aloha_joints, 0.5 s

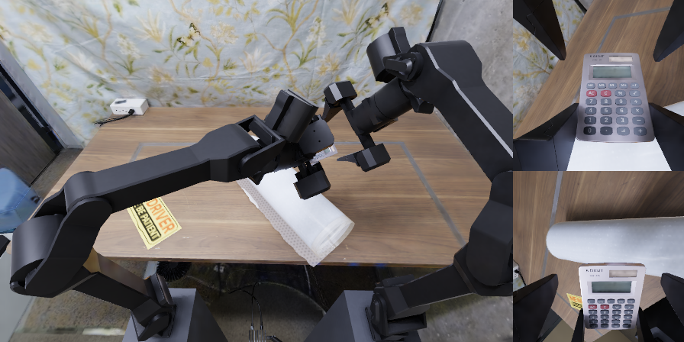R joints 10 83 96 -76 -19 75, 302 -140 274, 36 39 -85, -77 -39 -51, 86. L joints -56 83 75 -25 -14 29, 281 -85 262, 66 -53 -53, -75 -41 -52, 52. Camera -121 20 623, 68 2 -73, 2 -100 -1
[-0.975, 1.445, 1.302, -0.437, -0.250, 0.503, 0.61, 0.174, 1.444, 1.672, -1.332, -0.326, 1.306, 1.00]

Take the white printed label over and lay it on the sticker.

[-0.975, 1.445, 1.302, -0.437, -0.250, 0.503, 0.13, 0.092, 1.474, 1.815, -1.473, -0.364, 1.222, 1.00]
